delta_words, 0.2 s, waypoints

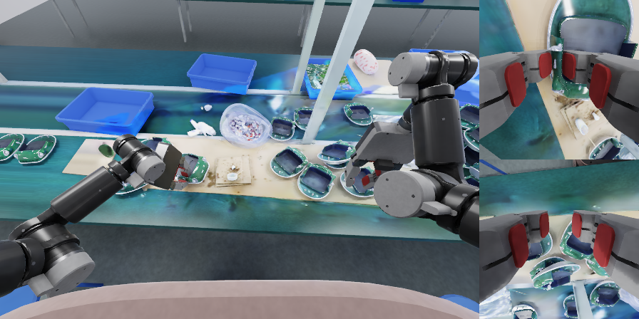R 417 618 379, 0 100 1, -99 0 16, 42. L -229 772 492, 12 93 35, 30 -37 88, 18. Base. Camera 808, 1 79 61, 100 -1 0

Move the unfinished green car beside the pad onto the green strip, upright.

R right 0 close 1 L left 1 up 1 tipaway 0 close 5 B500500500
